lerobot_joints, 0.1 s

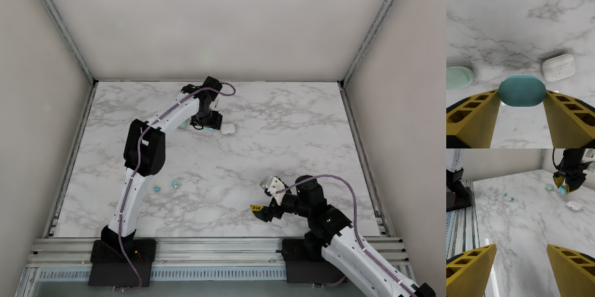R joints 33 26 10 -17 -28 -18, 150 -122 114, 40 79 -47, 89 -45 0, 78. L joints -29 138 122 -59 -3 -17, 464 45 59, 24 -10 -97, -22 -97 4, 60. Camera -164 1 956, 50 -1 -86, -1 -100 1
{"right_j1.pos": 32.5, "right_j2.pos": 25.6, "right_j3.pos": 10.4, "right_j4.pos": -17.5, "right_j5.pos": -28.2, "right_j6.pos": -17.5, "right_grip.pos": 83, "left_j1.pos": -29.3, "left_j2.pos": 137.9, "left_j3.pos": 122.3, "left_j4.pos": -59.3, "left_j5.pos": -2.6, "left_j6.pos": -17.1, "left_grip.pos": 63}

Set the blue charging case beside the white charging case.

{"right_j1.pos": 32.5, "right_j2.pos": 25.6, "right_j3.pos": 10.4, "right_j4.pos": -17.5, "right_j5.pos": -28.2, "right_j6.pos": -17.5, "right_grip.pos": 84, "left_j1.pos": -28.4, "left_j2.pos": 143.0, "left_j3.pos": 129.1, "left_j4.pos": -63.0, "left_j5.pos": -6.7, "left_j6.pos": -25.4, "left_grip.pos": 60}
